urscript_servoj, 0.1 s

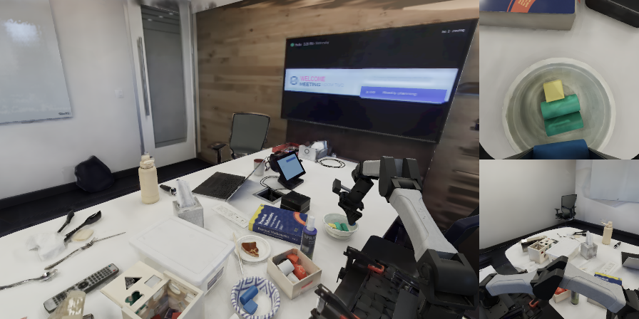R joints -59 164 142 -61 -19 -78, 291 -457 89, 33 8 -94, 33 -94 4, 59. Camera 92 542 669, 62 -71 -34, -75 -66 3
servoj([-1.0317, 2.8589, 2.4716, -1.0703, -0.3313, -1.3599])
rq_move(50)

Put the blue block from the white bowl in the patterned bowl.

servoj([-1.0324, 2.7122, 2.4492, -1.1156, -0.3541, -1.3569])
rq_move(192)
